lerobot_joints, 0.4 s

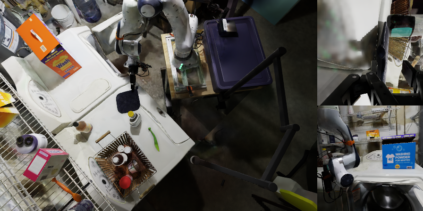R joints -23 30 16 -145 88 109 -83, 399 202 15, 16 97 -20, 2 20 98, 39. Camera 272 660 1192, -4 -25 -97, -99 14 0
{"j1.pos": -23.4, "j2.pos": 29.8, "j3.pos": 16.1, "j4.pos": -144.6, "j5.pos": 87.9, "j6.pos": 108.7, "j7.pos": -83.2, "grip.pos": 48}

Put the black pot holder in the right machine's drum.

{"j1.pos": -21.2, "j2.pos": 32.0, "j3.pos": 16.7, "j4.pos": -143.2, "j5.pos": 88.8, "j6.pos": 111.5, "j7.pos": -82.9, "grip.pos": 47}
